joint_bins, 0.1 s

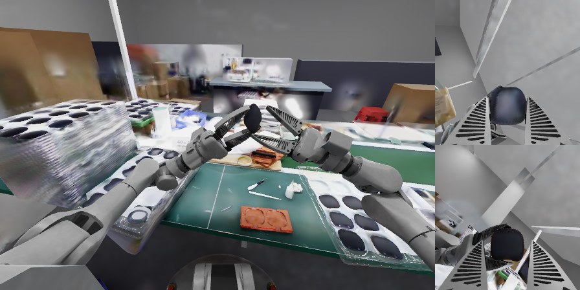R joints -86 -41 -2 -96 37 41 54, 240 -109 415, 35 87 34, 64 -49 59, 91. L joints 55 22 29 -69 -95 57 -61, 254 -75 420, 6 -81 58, -31 54 78, 74. Base. Camera -236 24 613, 87 0 -50, 0 -100 0

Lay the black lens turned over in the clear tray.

128 126 129 122 125 122 123 196 128 128 128 128 128 128 128 131 128 128 128
